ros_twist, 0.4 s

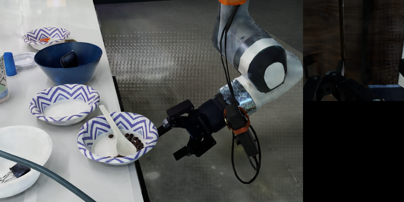R 456 -17 -76, 52 69 -51, 31 40 86, 88. Camera 134 450 399, 52 -67 -53, -79 -61 0

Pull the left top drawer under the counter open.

twist: {linear: {x: 0.045, y: 0.048, z: -0.044}, angular: {x: 0.07, y: -0.05, z: -0.04}}
gripper: {position: 0.088}
